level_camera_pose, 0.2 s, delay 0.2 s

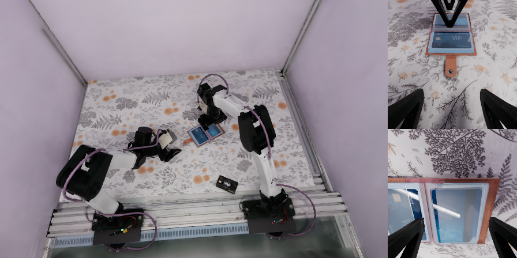R 69 882 522, -1 100 1, 85 0 53, 79. L -105 871 413, 72 55 42, 51 -1 -86, 70. Camera 912, -2 87 50, 100 2 0
R517721380499600501585500553079 L474718353572555542551499414070

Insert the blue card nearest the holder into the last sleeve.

R518724380500600498585501552079 L474718353572555542551498414070
